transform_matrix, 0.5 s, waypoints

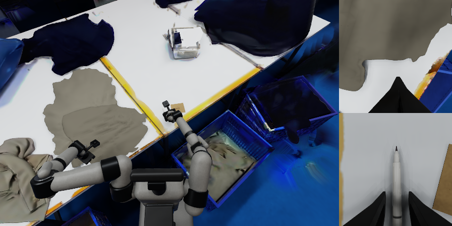R 608 -34 15, 55 29 -79, 47 -88 -1, 29. L 232 457 95, 0 -1 -100, -59 -81 1, 0. Camera -172 -41 1220, 55 -1 -83, -3 -100 -1
right matrix: 0.696 0.467 0.545 0.608 0.363 -0.884 0.293 -0.034 0.619 -0.006 -0.785 0.015; gripper: 0.029
left matrix: 0.810 -0.587 0.000 0.232 -0.587 -0.809 -0.010 0.457 0.006 0.008 -1.000 0.095; gripper: 0.000

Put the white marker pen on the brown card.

right matrix: 0.682 0.475 0.556 0.611 0.364 -0.880 0.305 -0.032 0.634 -0.006 -0.773 0.016; gripper: 0.000
